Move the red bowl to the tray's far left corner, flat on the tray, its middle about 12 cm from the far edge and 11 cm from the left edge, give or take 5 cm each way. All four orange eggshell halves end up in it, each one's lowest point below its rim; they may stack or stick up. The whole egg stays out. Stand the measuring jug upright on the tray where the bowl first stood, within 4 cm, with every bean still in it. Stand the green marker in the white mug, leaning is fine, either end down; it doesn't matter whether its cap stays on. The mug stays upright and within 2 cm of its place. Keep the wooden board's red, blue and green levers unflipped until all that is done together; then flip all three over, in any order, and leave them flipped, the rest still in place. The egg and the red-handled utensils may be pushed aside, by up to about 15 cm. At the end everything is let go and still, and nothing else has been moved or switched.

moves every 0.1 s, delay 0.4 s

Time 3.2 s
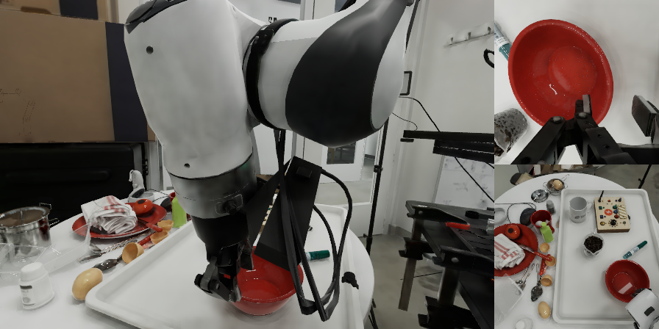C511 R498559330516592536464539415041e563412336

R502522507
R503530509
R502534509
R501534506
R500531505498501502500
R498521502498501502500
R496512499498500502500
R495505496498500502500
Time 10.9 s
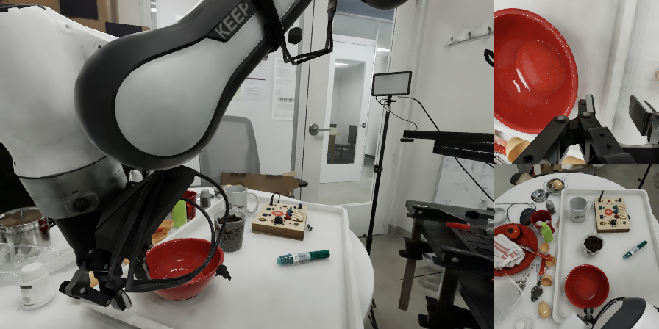C511 R459563328512595528478530407036e550438334

R510498477492489504500
R508502481495494503500
R506506484497496502500
R504505490498498502500
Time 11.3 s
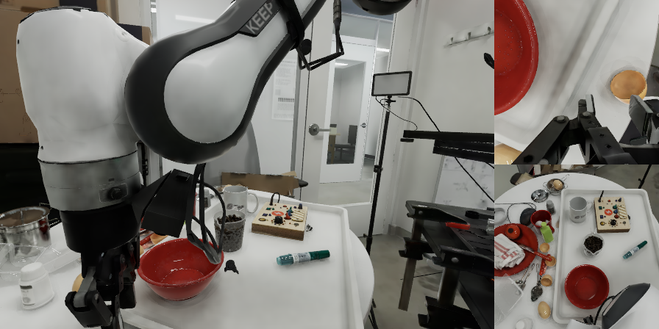C511 R460565317504600507510507401036e553435343

R502503493498498502500
R501502494498499503500
R500501494498499503500
R500501495498499503500
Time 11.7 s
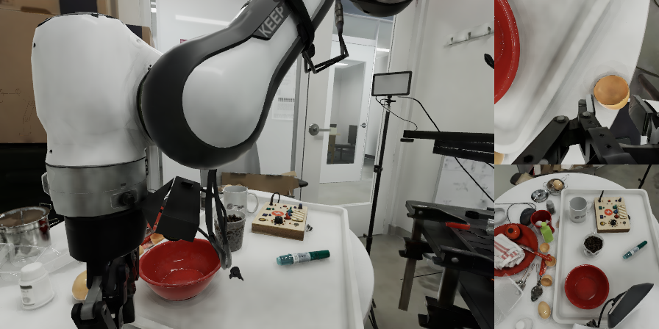C511 R462566312502600501518501402036e553435345

R501501495499499503500
R501501497
hold
R501499502
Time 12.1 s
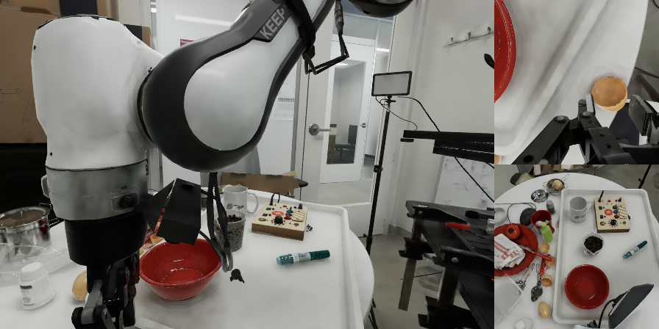C511 R462567312502600501518501402036e553435345

R500498503
R500497503
R500497503
R501497502
